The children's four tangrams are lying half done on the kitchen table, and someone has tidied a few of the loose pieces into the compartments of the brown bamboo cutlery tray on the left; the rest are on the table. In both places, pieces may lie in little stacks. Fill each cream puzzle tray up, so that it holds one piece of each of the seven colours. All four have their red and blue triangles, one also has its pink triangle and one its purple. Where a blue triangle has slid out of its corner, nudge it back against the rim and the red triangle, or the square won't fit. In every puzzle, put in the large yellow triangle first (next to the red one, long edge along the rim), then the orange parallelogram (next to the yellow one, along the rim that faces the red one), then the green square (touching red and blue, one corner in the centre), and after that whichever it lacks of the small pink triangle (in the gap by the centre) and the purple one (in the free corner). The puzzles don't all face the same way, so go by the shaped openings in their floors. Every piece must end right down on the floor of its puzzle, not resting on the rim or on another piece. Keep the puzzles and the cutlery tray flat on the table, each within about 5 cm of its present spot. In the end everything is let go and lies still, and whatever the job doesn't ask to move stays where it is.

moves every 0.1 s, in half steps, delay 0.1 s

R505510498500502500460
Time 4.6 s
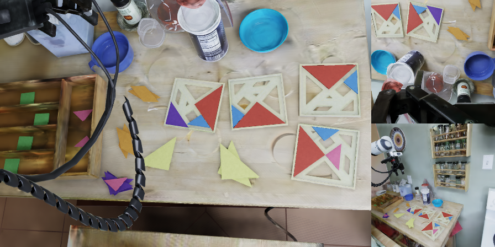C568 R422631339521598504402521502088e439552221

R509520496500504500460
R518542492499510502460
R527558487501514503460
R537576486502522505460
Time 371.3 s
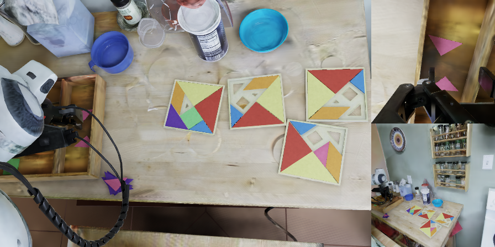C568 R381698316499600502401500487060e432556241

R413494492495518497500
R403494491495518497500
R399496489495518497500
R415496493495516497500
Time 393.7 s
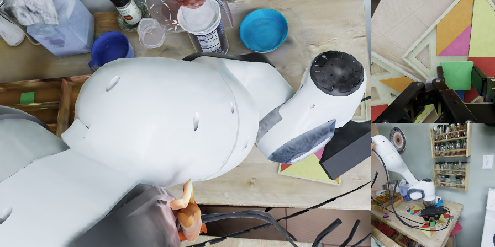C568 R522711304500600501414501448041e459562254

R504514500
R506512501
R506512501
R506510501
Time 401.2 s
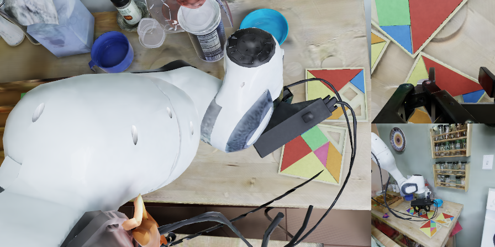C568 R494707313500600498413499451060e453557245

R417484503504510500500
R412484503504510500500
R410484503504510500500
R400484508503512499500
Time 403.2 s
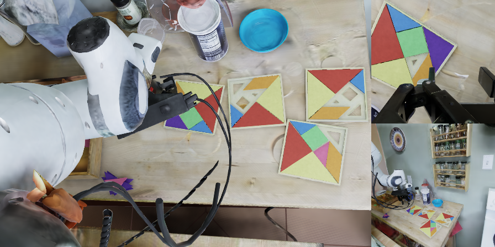C568 R435700325500600501405500468060e444555239

R428492507496512498500
R425494509496512498500
R419496511497514496500
R409496512497516496500
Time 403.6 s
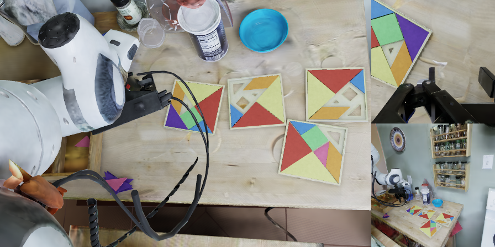C568 R424698327499600501404500472060e441555240

R425498509497514496500
R425498509496514498500
R423498513496514498500
R413496514496514498500
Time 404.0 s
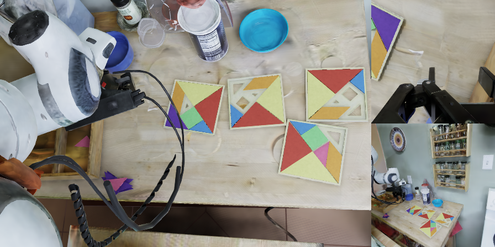C568 R412697329499600501403500476060e437556242

R428498511497512496500
R425500509497512496500
R421502512497514496500
R411502513497516496500
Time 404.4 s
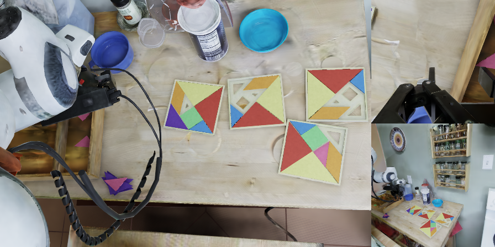C568 R400696332499600501402500479060e433557245

R426502510497514496500
R424506511497512496500
R421506512497514496500
R413508514497514496500
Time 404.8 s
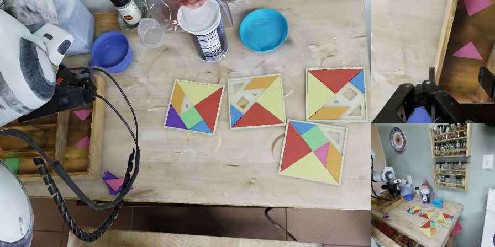C568 R389696334499600501401499483060e429559247

R429508509497512496500
R425508512497512496500
R423510513497512496500
R412508516497514496500
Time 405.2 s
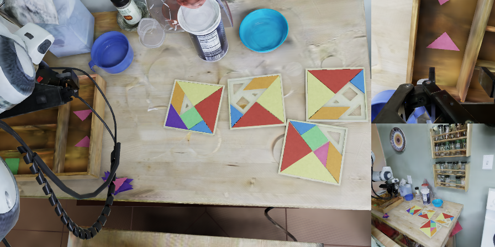C568 R377696336499600501401499486060e424562251

R430508512497512496500
R425510512497512496500
R423510513498512495500
R423508513498512495500
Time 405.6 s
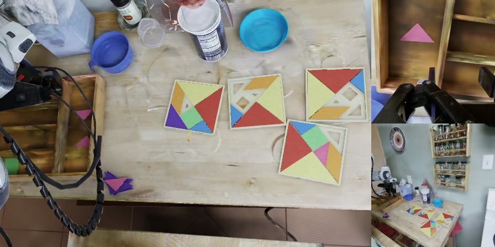C568 R366696339498600500401498489060e419565254

R413510514498512495500
R415510515498512495500
R432510513498510495500
R440510511498510495500
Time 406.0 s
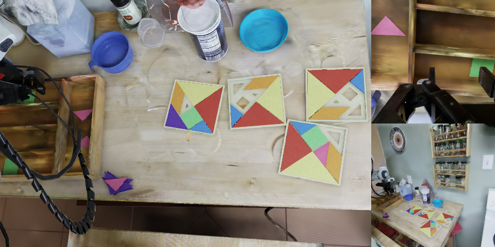C568 R354696341499600500400499492060e413569257

R450510509498510495500
R452508508500510496500
R466508504500508496500
R470508502498508495500
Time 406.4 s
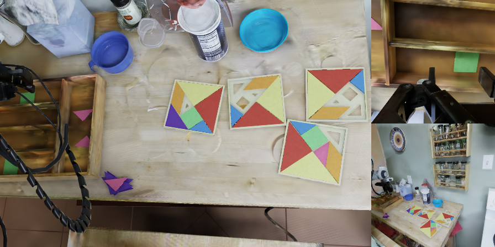C568 R346697343499600500400499493060e409573259

R475506500498508495500
R476506498498508495500
R476506498500508496500
R480506496500506496500
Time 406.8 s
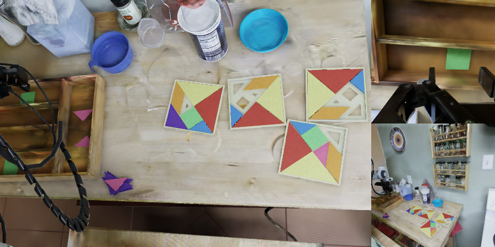C568 R342697344499600500400499494060e407575260

R482506495500506496500
R482506495498506495500
R485506494498508495500
R488506493498508495500
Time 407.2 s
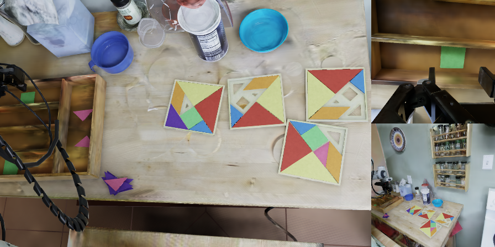C568 R340697345498600500400498494060e406576261

R492506493500506496500
R496504491500506496500
R498504492500506496500
R498504492500506496500
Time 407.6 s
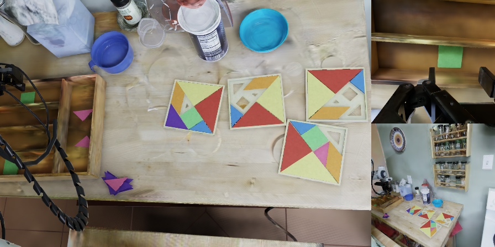C568 R339697345499600500400499495060e405577261

R499504493500504496500
R502502496
R504502500
R507500504
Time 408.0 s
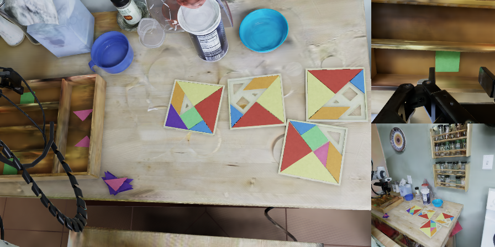C568 R338698344499600499400499497060e405577261

R506500506
R504500505
R503500504
hold
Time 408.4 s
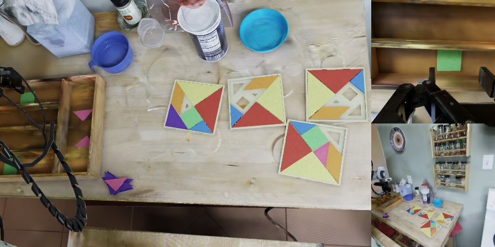C568 R339698344500600499400500497060e405577261

hold
hold
hold
R500508500
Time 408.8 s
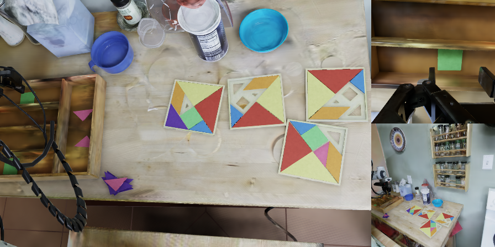C568 R339698344501600500400501497060e404577261

R500518500
R500536500
R499548502
R498540504
R494540506503502504500
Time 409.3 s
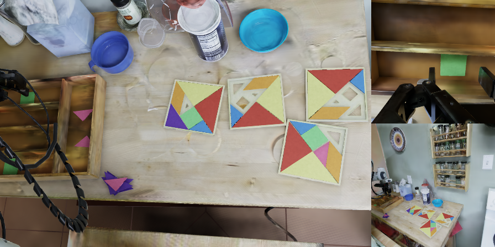C568 R340702343502600499400502497060e403579262

R492534507
R491530509
R491524509
R490520506502502505500
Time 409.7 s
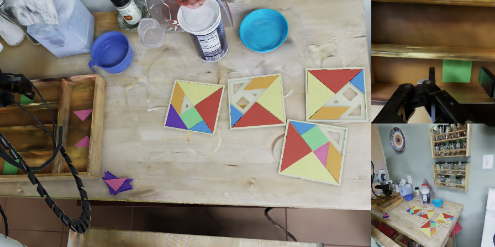C568 R340707343503600499400503497060e402581263

R490520506502502505500
R490520506502502505500
R490518506503502506500
R490518506503502506500
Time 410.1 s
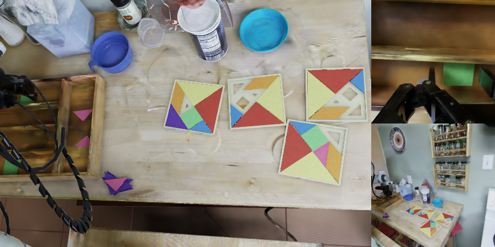C568 R340710344503600499400503497060e401583264

R490516506503502506500
R491512504502502505500
R491508504502502505500
R489504503502500505500
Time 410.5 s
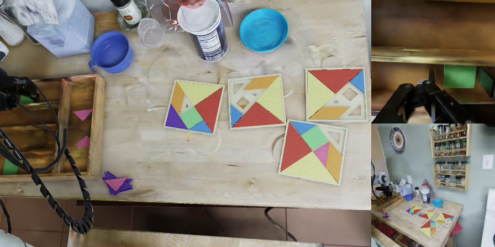C568 R340712344503600499400503498060e400584264

R489502503502500505500
R491502504502500505500
R492502502502500505500
R492502502502500505500
R494502499
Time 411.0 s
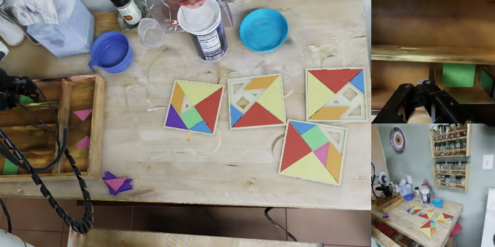C568 R339712345503600500400503498060e400584265

R496502495
R498502495
R502500496
R504500497
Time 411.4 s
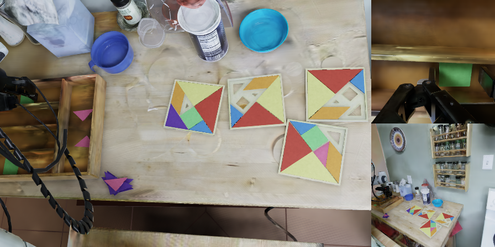C568 R338712345501600500400501498060e400584265

R504500497
R503498495
R502498496
R500498496
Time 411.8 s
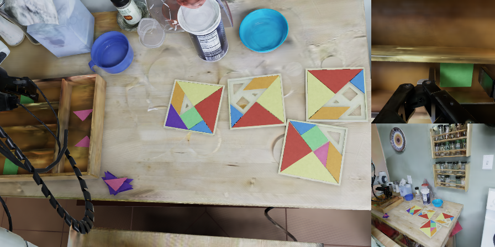C568 R339713345501600500400501499060e401584265

R501496498
R501496498
R501496498
R504494497
R504492497
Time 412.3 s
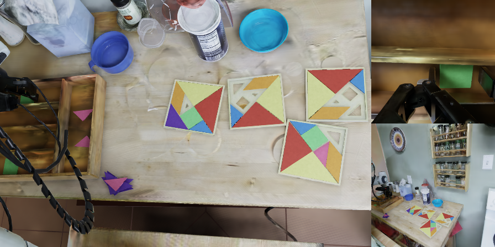C568 R339713345501600500400501498060e401584265

R504494497
R504494497
R503496499
hold
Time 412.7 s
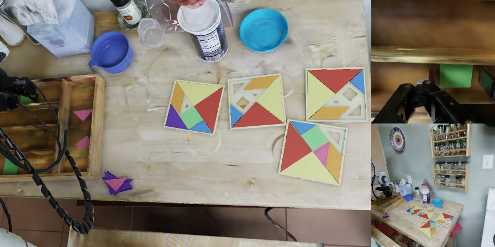C568 R339712344501600500400501498060e401584265

hold
R503498499500502500491
R503498499500502500491
R503500499500500500477
R502500501500500500483
R502500501500500500486
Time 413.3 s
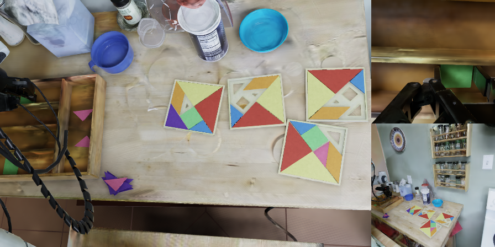C568 R339712344501600500400501498044e401583265

R500500500500502500493
R500502500500500500494
R500500500500500500494
R499494497
R499486493
R499474493
R499462493
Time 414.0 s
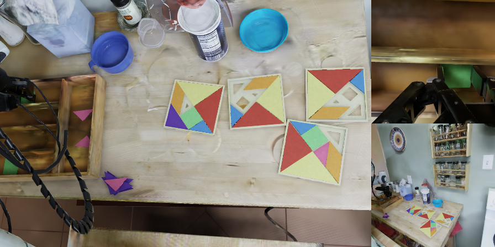C568 R339711344500600500400500498041e401583264

R499452493
R500444491
R503440490
R504436488
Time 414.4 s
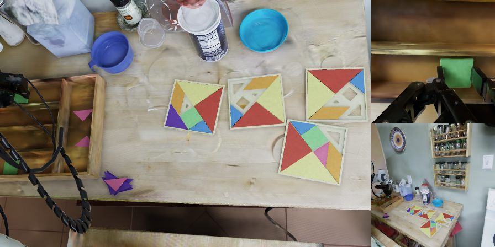C568 R338705345499600501400499498041e403580263

R516440488
R527444487498502495490
R558462486498504495490
R585476486498508495490
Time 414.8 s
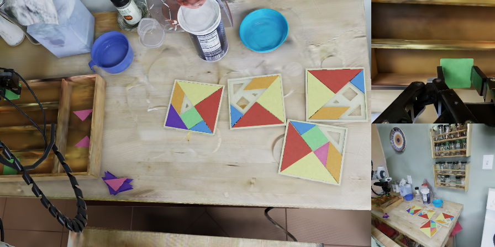C568 R339696344498600501400498499041e406576260

R579488488498506495490
R585496489498508495490
R585500489500508496490
R589502491502508496490
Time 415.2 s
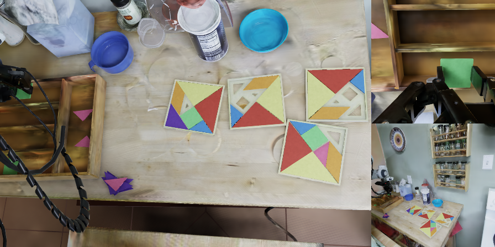C568 R350695342499600499400499503041e411571258

R596502490504510497490
R599500490504510497490
R601498489503512499490
R575496492503508499490
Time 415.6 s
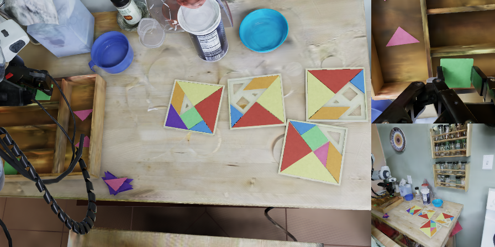C568 R364696341500600499400500509041e416567256

R574494494503508499490
R576496493503510499490
R588498493503512499490
R568496496503510499490
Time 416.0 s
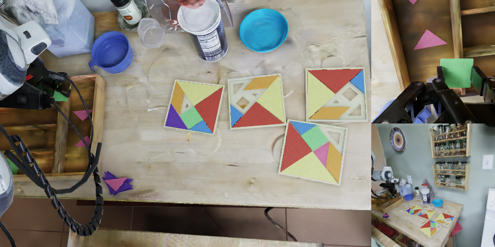C568 R376697339500600499401500515041e421564253

R573496496503510499490
R574494497503512499490
R586496496503514499490
R568494500503512499490
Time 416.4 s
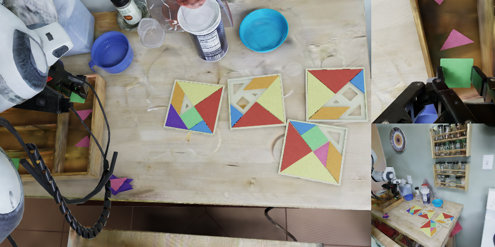C568 R387698338500600498402500522041e425562251

R571494499503512499490
R575494500503512499490
R587496499503514499490
R568494500503512499490
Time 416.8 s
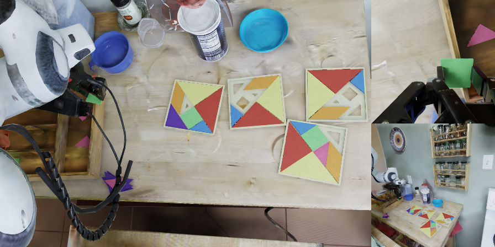C568 R399698336500600498404500529041e429560250

R570494501503512499490
R574496501503512499490
R586498501504514497490
R569496503504512497490
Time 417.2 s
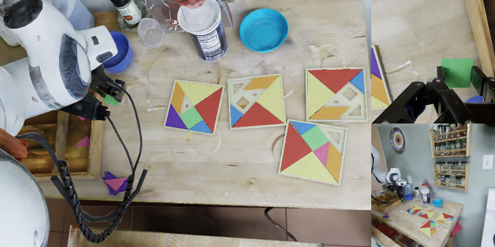C568 R410699335500600498407500536041e433559248

R572496502504512497490
R578496503504512497490
R589500503504514497490
R571496507504510497490
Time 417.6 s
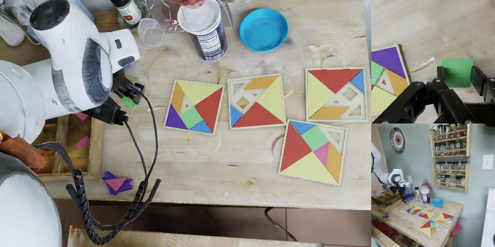C568 R421701334500600498410501544041e436558247

R574498506503510499490
R579498506503512499490
R590500505503514499490
R569496507503510499490
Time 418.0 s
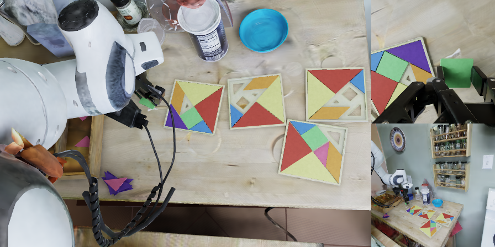C568 R432702332500600498413501550041e439558247

R571496507503510499490
R573498508504512500490
R588500506504514500490
R569498507503510499490
